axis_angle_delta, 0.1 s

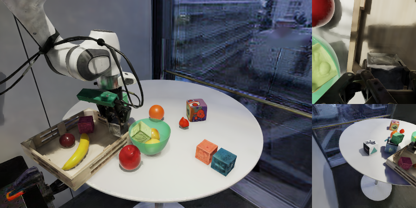R 495 56 64, 0 -2 -100, -37 93 -2, 45. Camera 185 -485 494, 61 63 -48, 72 -69 0

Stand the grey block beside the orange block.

position: 0.0 0.1 6.0; rotation: 0.74 -0.07 0.67 1.1; gripper: 0.6
